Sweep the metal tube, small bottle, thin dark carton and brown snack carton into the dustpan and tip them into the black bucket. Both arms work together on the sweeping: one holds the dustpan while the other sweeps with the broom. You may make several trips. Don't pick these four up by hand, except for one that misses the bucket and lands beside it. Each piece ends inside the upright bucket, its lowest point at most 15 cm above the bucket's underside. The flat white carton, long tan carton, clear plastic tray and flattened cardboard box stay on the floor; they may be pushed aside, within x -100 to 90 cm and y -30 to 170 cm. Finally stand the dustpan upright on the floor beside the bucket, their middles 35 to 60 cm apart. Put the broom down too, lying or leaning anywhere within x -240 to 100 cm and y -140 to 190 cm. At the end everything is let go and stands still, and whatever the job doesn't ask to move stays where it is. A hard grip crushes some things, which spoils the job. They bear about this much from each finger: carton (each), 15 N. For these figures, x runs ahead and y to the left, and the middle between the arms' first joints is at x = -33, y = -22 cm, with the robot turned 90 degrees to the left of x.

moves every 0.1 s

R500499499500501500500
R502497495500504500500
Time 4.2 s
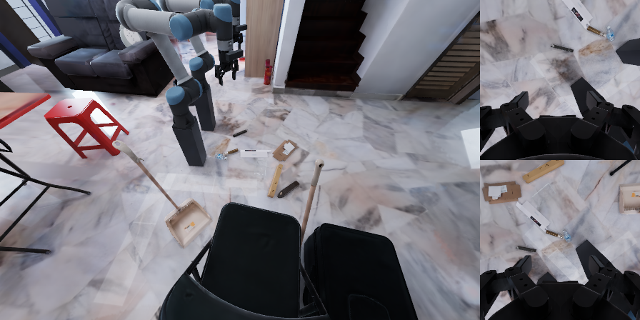C553 R481605468501600502427502432085 L488606594499600501430500429085

R504494488501509501500
R506491479501515502500
R508487470502522503500
R510483460502529504500
R510480450503536504500
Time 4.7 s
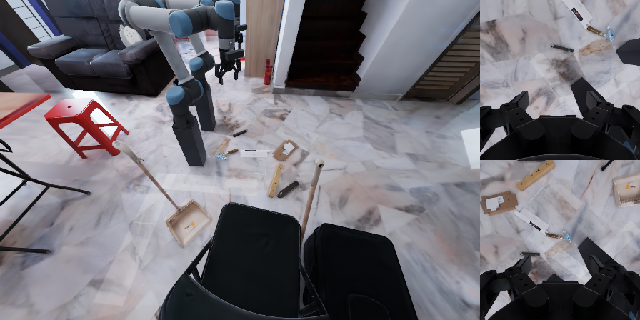C553 R483602461500600502416501446085 L488606594499600501430500429085

R510477441503542505500
R509475431504548506500
R507473422504553506500
R503471414505557507500
R498471406505561508500
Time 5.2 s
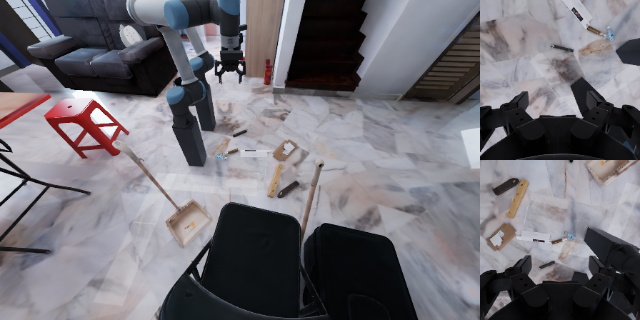C553 R486594440496600507400497493085 L488606594499600501430500429085

R492471400505564509500
R485471394505567510500
R477472389505570510500
R468474386506572511500
R458476385506574511500
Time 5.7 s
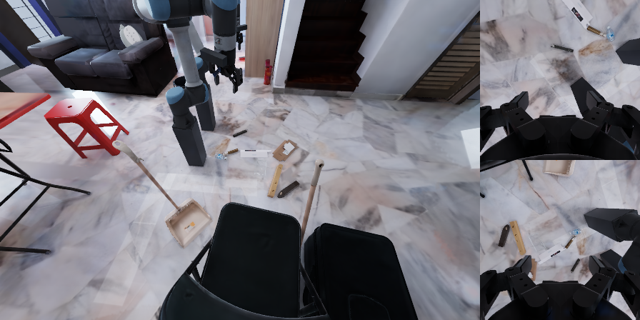C553 R482585408495599515420487558085 L488606594499600501430500429085

R449478385507574512500
R440481386507575512500
R450486414506557510500
R444488417506556510500
R437490420507557510500
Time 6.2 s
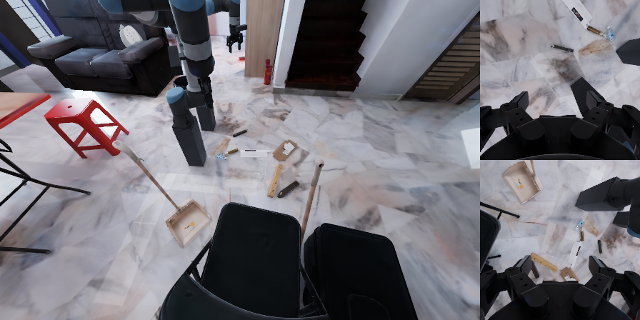C553 R467579377497597524478476594085 L488606594499600501430500429085

R427491417508561511500
R417492416509564512500
R409494419509565513500
R405496425510564513500
R404498432510561513500
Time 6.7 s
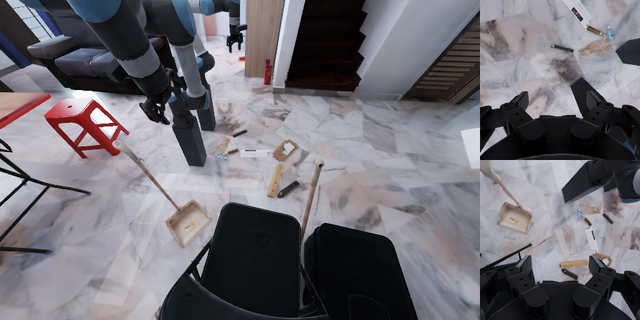C553 R443576352504595531542470586085 L488606594499600501430500429085

R405500441510558512500
R408501449510554511500
R413503458510549510500
R420503466509544509500
R429504473509538507500
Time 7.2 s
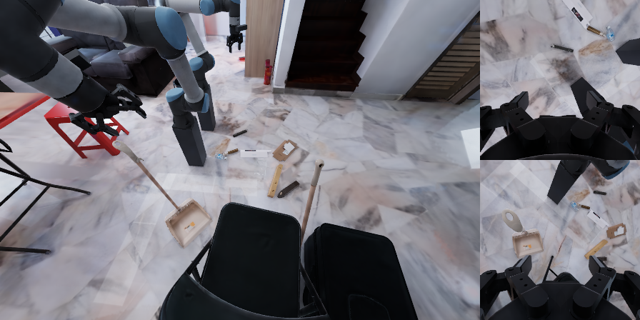C553 R417576337512593536583471547085 L488606594499600501430500429085

R440504479507532506500
R452504485506525505500
R465503490505518503500
R477503494503511502500
R487502497502507501500
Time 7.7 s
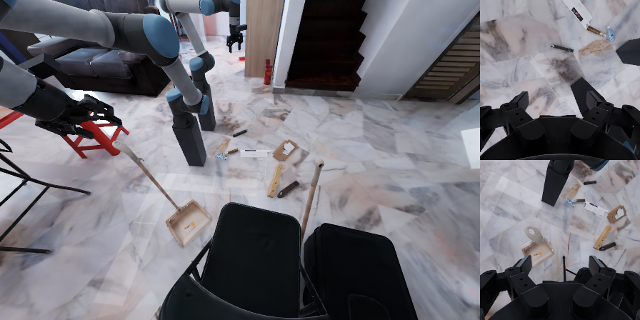C553 R403577332516591537593473524085 L488606594499600501430500429085

R493502498502503500500
R497502499
R498502500
hold
hold
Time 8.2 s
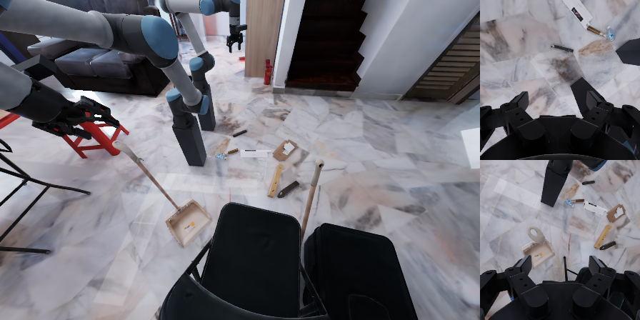C553 R402577332517591538594473522085 L488606594499600501430500429085

hold
hold
R498507499501503501500
R494525495505508503500
R487552491512517505500
R479582489520526508500
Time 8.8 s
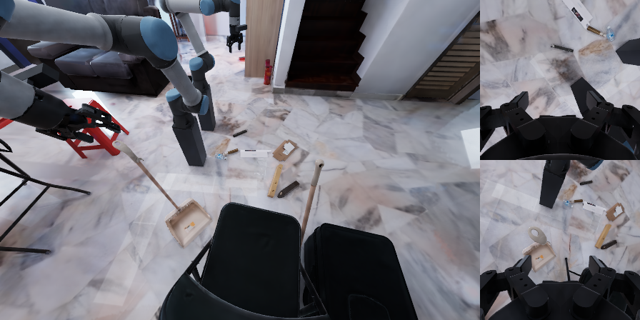C553 R401582331518589541595474515085 L488606594499600501430500429085

R473609490527534511500
R470628495532539515500
R476604499526531512500
R477607506527531514500
R480602512526528514500
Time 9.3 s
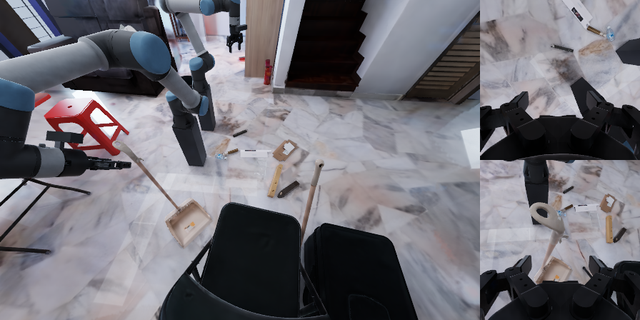C553 R393614329525578557596488475085 L488606594499600501430500429085

R483597515526526514500
R487580515522521512500
R491556512515515509500
R495534508509509505500
R497519505505505503500
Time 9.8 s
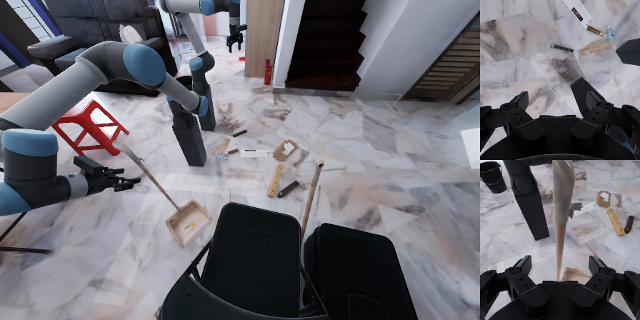C553 R389635332529569566590505456085 L488606594499600501430500429085

R499510503502502502500
R500505502
R500503502
R500502501
hold
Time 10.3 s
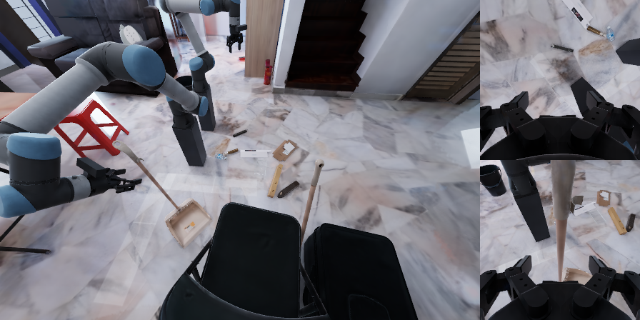C553 R389638333529568567589507455085 L488606594499600501430500429085

hold
hold
R501498500
R501498500
R501498500
R501498500
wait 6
R501504503500500499487
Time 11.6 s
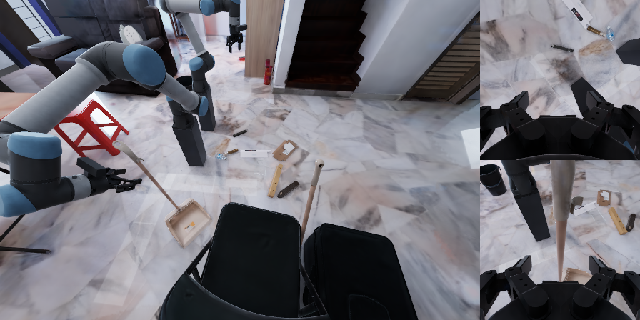C553 R389637333529568567589507455085 L488606594499600501430500429085

R503507506500500499487
R504511510500500499487
R505514513
R506516515
R506517516
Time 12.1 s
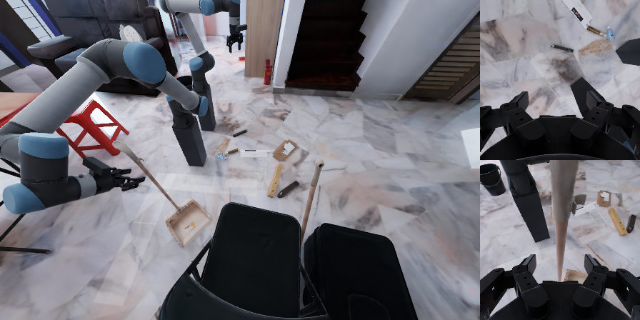C553 R390640336529568567589506455072 L488606594499600501430500429085

R505515513
R505515513
R506515513
R506516514
R507517515
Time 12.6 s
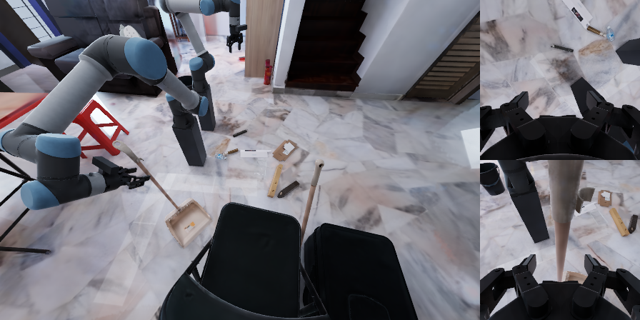C553 R392645340530568567589506455072 L488606594499600501430500429085

R505514513
R505514513
R505514512
R504511509
R503508506
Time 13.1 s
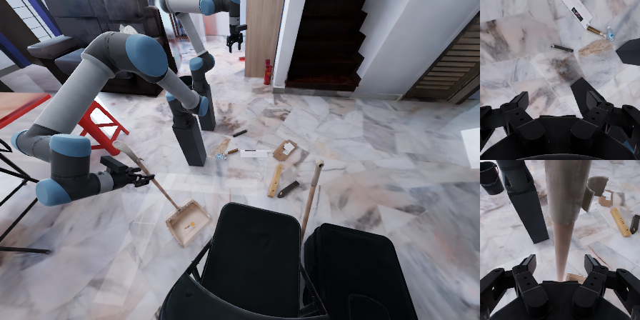C553 R393648344530568567589506455072 L488606594499600501430500429085

R502505504
R501503502
R500502501501501500460
R500501500501501500460
R499500500501501500460
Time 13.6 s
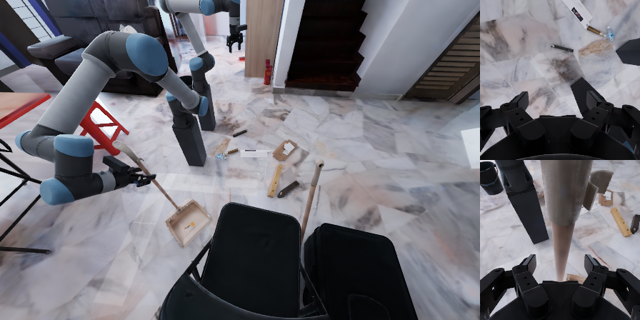C553 R394649345530568567589506455065 L488606594499600501430500429085

R499500499
R499500499500500500460
R499500499500500500460
R499500499500500500468
R499500499500500500468
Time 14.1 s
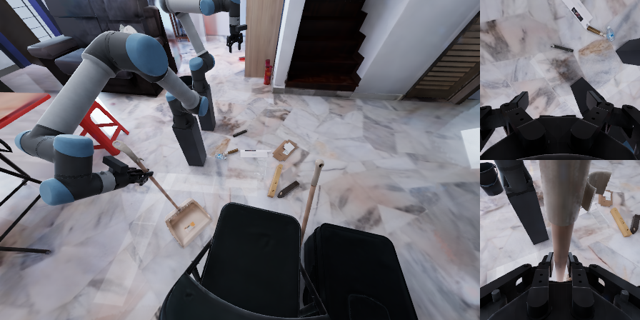C553 R394649345530568567589506454019 L488606594499600501430500429085

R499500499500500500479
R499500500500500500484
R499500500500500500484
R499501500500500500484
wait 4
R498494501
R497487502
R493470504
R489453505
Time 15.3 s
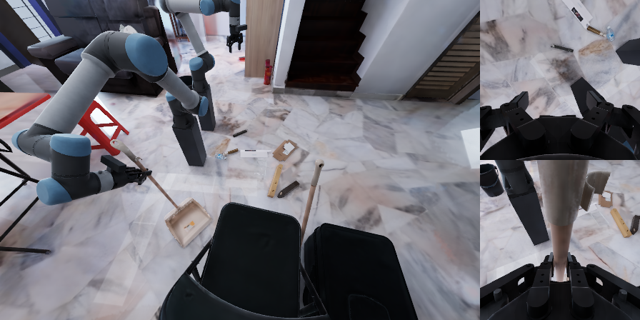C553 R393647345530567568589506454016 L488606594499600501430500429085

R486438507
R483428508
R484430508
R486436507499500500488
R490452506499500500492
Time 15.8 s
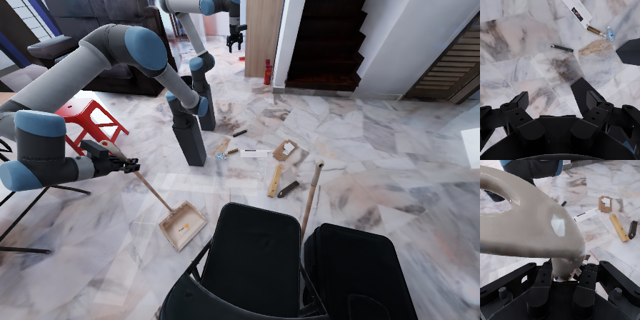C553 R388629347530567568589506454002 L488606594499600501430500429085

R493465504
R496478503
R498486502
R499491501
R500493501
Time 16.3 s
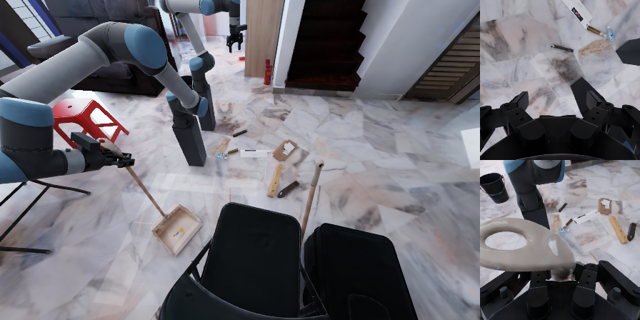C553 R387623348530567568589506454000 L488606594499600501430500429085

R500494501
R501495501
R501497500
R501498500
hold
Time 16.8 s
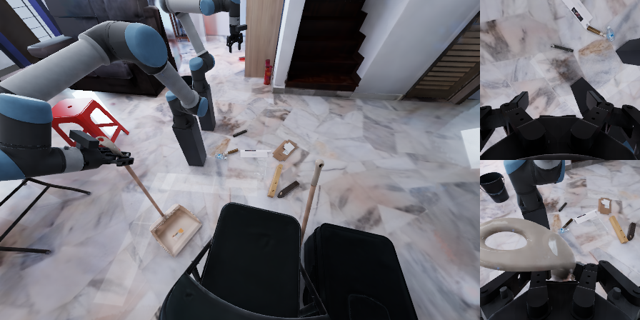C553 R387622348530568567589506454000 L488606594499600501430500429085

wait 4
R500502500
R500503500502501499500
R501504500504502498500
R501506500506503497500
R500508500507504497500
R499510500508504496500
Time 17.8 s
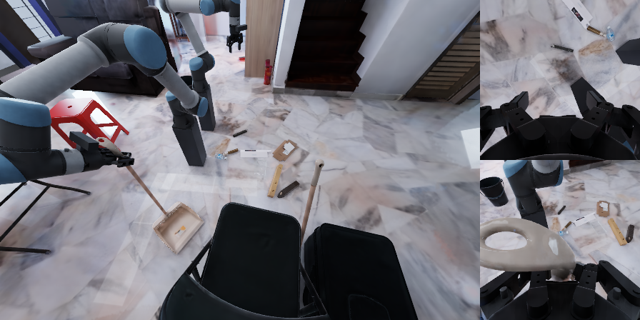C553 R387622348533565569588506453000 L488606594499600501430500429085

R499513500506504497500
R499514500505503498500
R499513500503502498500
R499512500
R498509501
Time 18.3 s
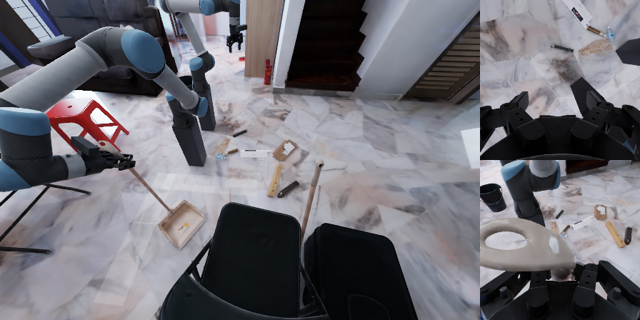C553 R388625348536561570587506451000 L488606594499600501430500429085

R498508501
R498506501501501500540
R499505501501501500540
R499505501501501500540
R499505501501500500540
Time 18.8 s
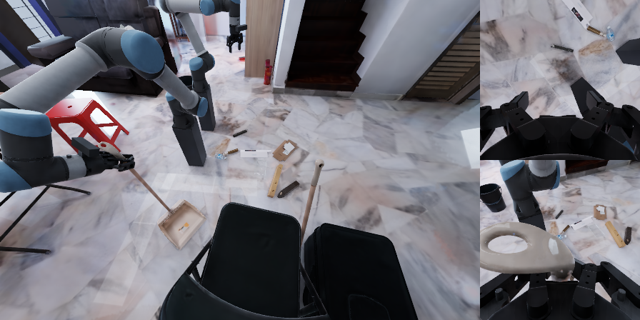C553 R387626348536561570587506450020 L488606594499600501430500429085

R499504501501500500540
R499503501501500500540
R499502501501500500540
R499501500500500500540
R500500500500500500534
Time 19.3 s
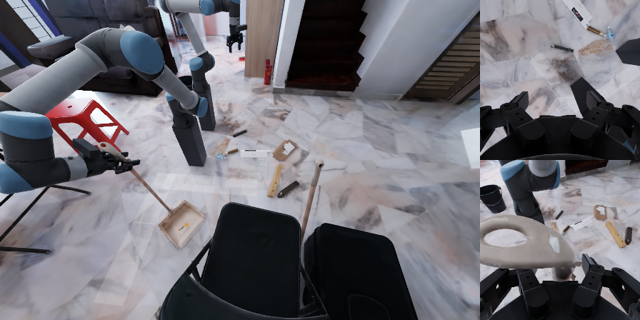C553 R387627348536561571586507450071 L488606594499600501430500429085

R500500500500500500521
R500499500500500500507
R500499500500500500505
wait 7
R498497496
R496494493
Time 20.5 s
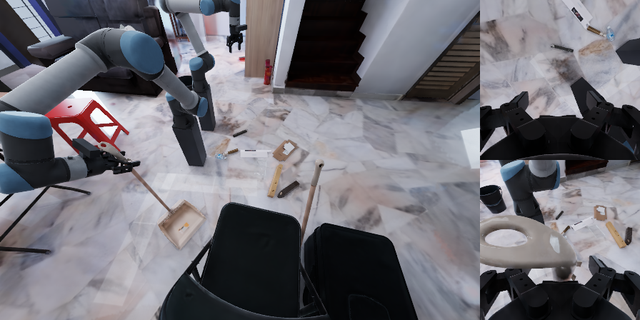C553 R387626348536560571586507450085 L488606594499600501430500429085

R494492488
R491492484499499500500
R490493482
R490501484499497500500
R491508487498496501500
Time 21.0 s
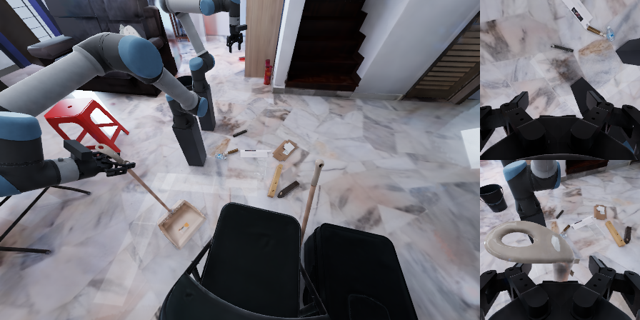C553 R385625344535561571587506451085 L488606594499600501430500429085

R492515490498495501500
R493518491497495501500
R495521493497495501500
R496523494497495501500
R497525496497495501500
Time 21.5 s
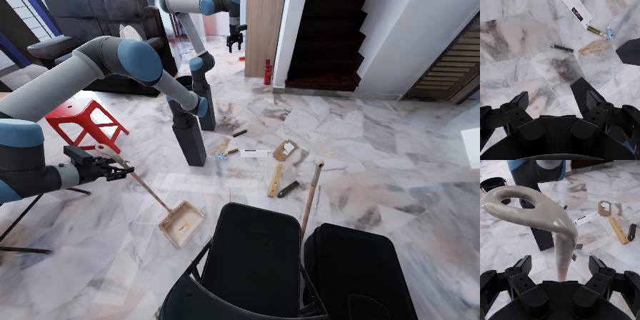C553 R382629341532563571589506455085 L488606594499600501430500429085

R498525497498495501500
R499524498498495501500
R499522499498496501500
R500518499499497501500
R500517499499497501500
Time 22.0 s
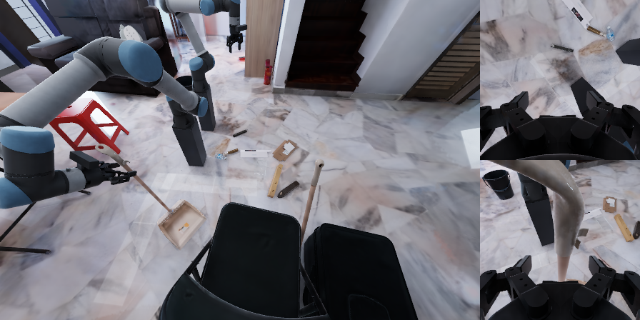C553 R381635340528565570591506458085 L488606594499600501430500429085

R500516499499497501500
R500515499499497501500
R501514499499497501500
R501513500499497500500
R501513500
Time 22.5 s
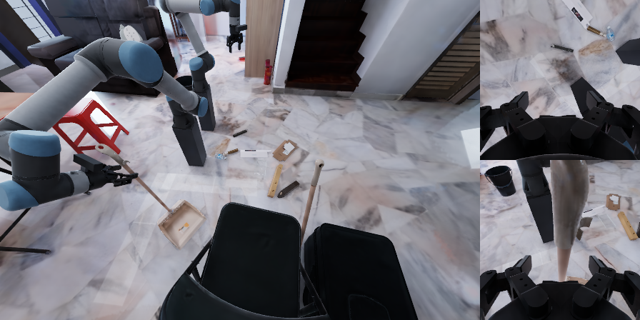C553 R381639340525567570592507460085 L488606594499600501430500429085

R501512500
R501511500499498500500
R501510500
R501509500
R501508500500498500500
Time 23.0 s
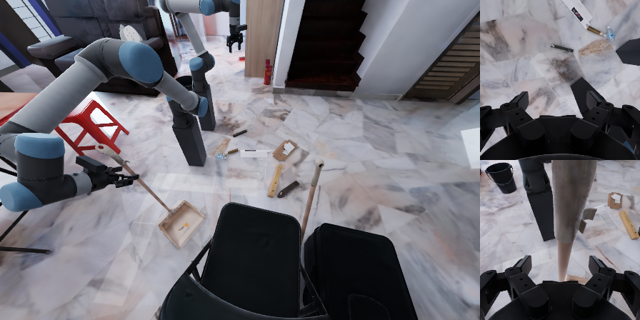C553 R380642340525567570592506461085 L488606594499600501430500429085

R501508500
R502507500
R502507500500498500500
R502507500
R502507500
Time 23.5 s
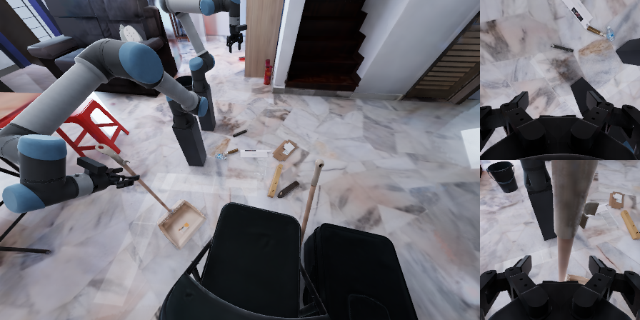C553 R380643340524567570593507463085 L488606594499600501430500429085

R502507500
R502507500499499500500
R502507500
R501507500499498500500
R501506500
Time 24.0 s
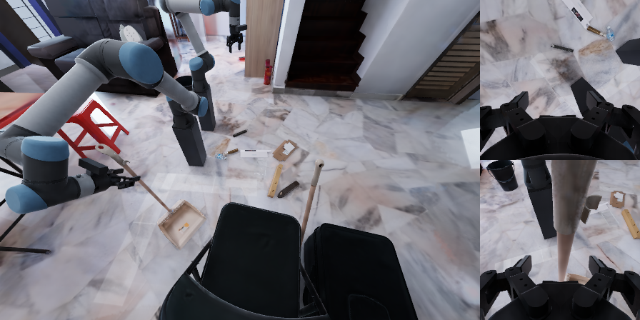C553 R380645340523568570593506463085 L488606594499600501430500429085

R501505500
R502504501
R502503501
R502503501
R502502501
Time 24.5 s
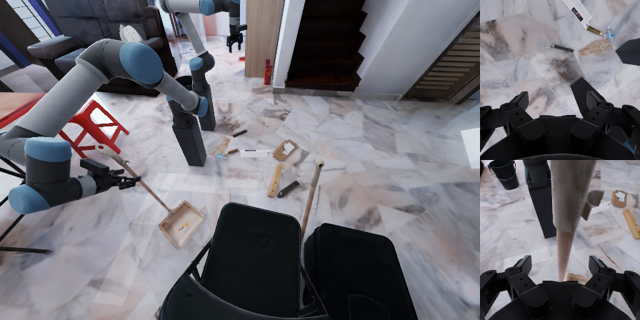C553 R380646340522568570593506464085 L488606594499600501430500429085

hold
hold
hold
hold
hold
R500499500500500501483
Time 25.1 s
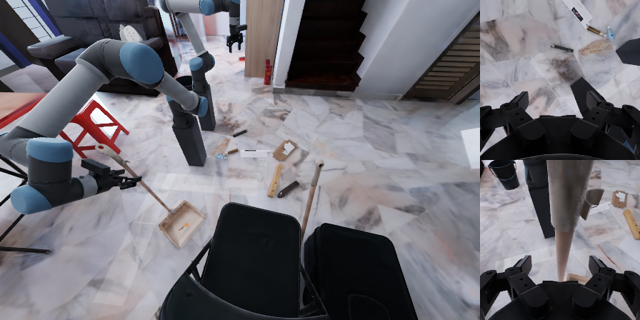C553 R380646340522568570593506465085 L488606594499600501430500429085

R500500501500500501483
R501501501500500501483
R501501502
R502501502500499500495
R502501502
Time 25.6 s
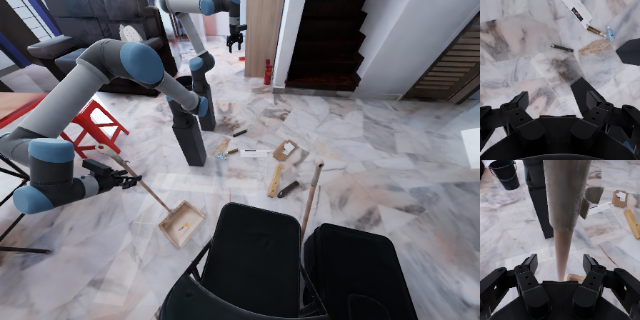C553 R381647340522568570593507465068 L488606594499600501430500429085

R501501502
R501500501500499500460
R500499501500500500460
R500499500499500500460
hold
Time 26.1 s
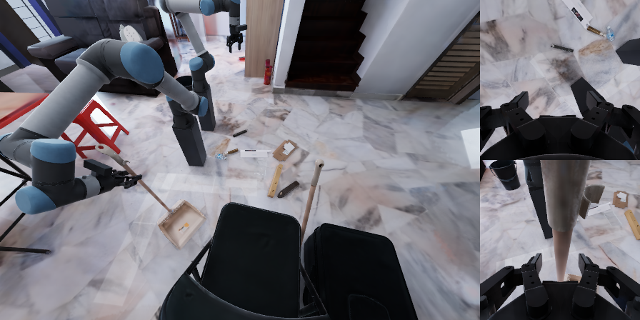C553 R381647341521568570594507465048 L488606594499600501430500429085

R500499500499500500460
R500499500500500500460
R500499500500500500472
R500499500500500500472
R500499500500500500483
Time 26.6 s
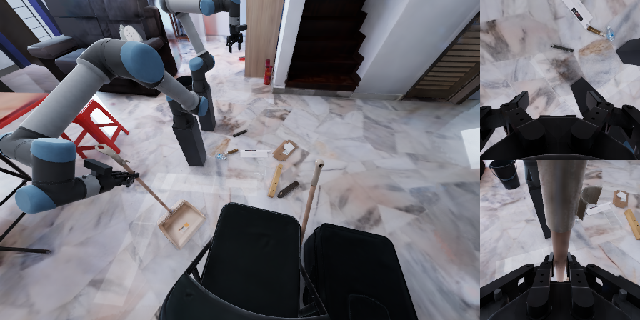C553 R381647341521568570594507465016 L488606594499600501430500429085

R500499500500500500484
R500499500500500500484
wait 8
R498493500
R496486501
R492470502
R488455504
R484441505
R481432507
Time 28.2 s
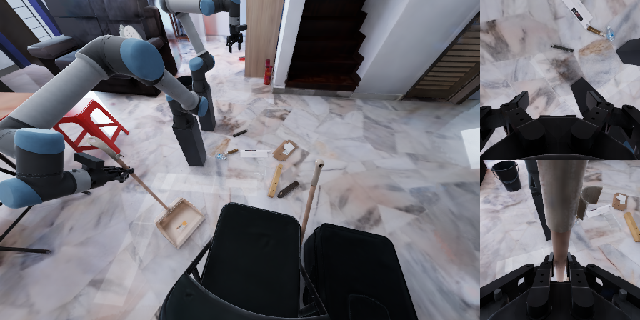C553 R379637341521568570594507465016 L488606594499600501430500429085

R482434507
R483440506
R487455505
R490470503
R494482502
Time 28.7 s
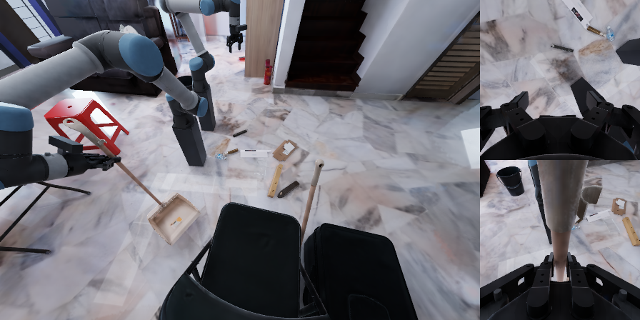C553 R375621343521568570594507465016 L488606594499600501430500429085

R496491501
R497495501
R498498501
R498499501
hold
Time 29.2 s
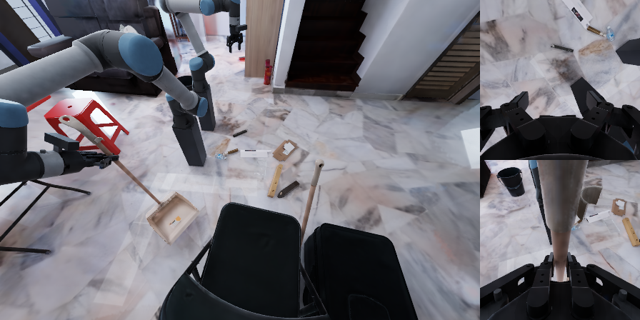C553 R374619343521568570594507465016 L488606594499600501430500429085

hold
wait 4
R508498501
R529491507499502501490
R560480517498504502490
R597469532496507503490
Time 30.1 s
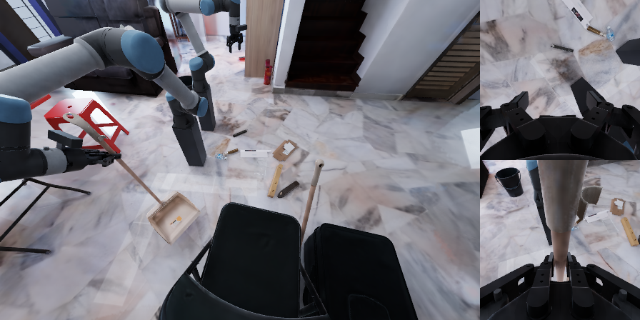C553 R379617345522569569593507464016 L488606594499600501430500429085

R632459552495509504490
R613466546496508503490
R631463567496509503490
R598474553497507502490
R618471577497509501490
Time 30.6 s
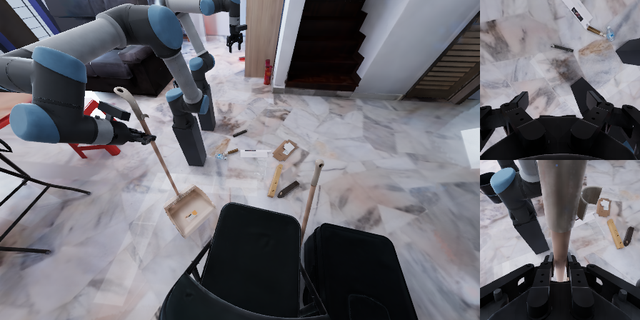C553 R414606360525573564589508455016 L488606594499600501430500429085

R590479562498507501490
R610477590498509500490
R584484573499507500490
R601483602500509499490
R576489581500507499490
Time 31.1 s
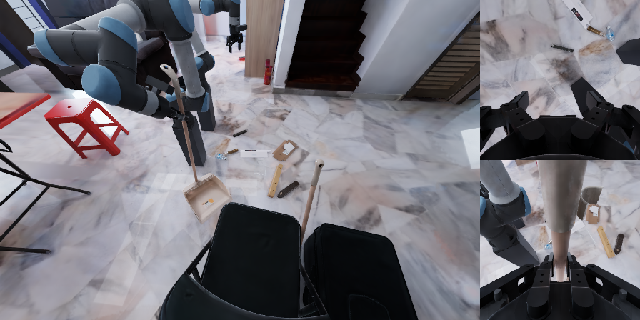C553 R443599383530574560585507448016 L488606594499600501430500429085

R588490609501508498490
R565494586501506498490
R572497610502508497490
R553499586502506498490
R556503606503507497490
